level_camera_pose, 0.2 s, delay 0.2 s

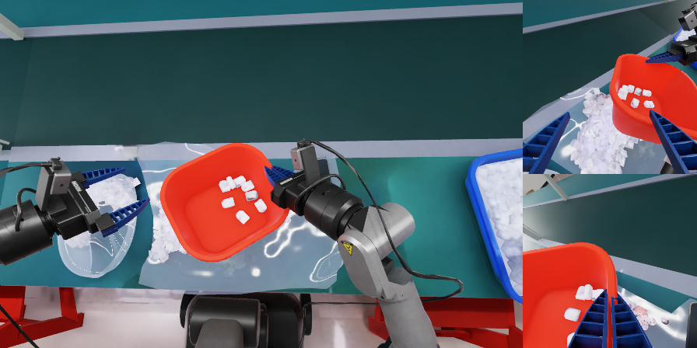R -32 657 143, -63 56 55, 78 45 43, 4. L -312 560 91, 68 56 47, 70 -30 -65, 102. Camera 867, -8 98 20, 100 8 0
R492664286437556555578545543004 L422640273568556547570470435102

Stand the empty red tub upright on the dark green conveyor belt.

R461651274431558543569535563000
